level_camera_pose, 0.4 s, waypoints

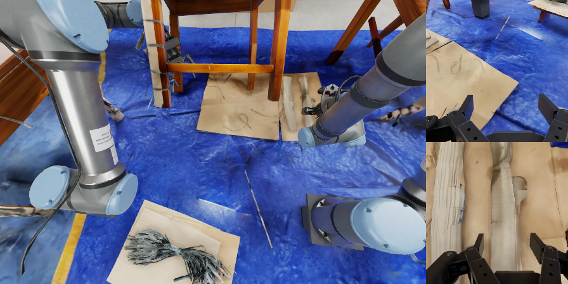R 469 771 468, 5 91 41, 99 -1 -11, 66. L -159 616 565, 45 58 -68, -83 0 -55, 87. Camera 812, -5 92 38, 100 5 0
R617693367505591541599499489066 L460654391545558432417500445087

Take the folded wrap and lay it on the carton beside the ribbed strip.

R617674363505591541600499491066
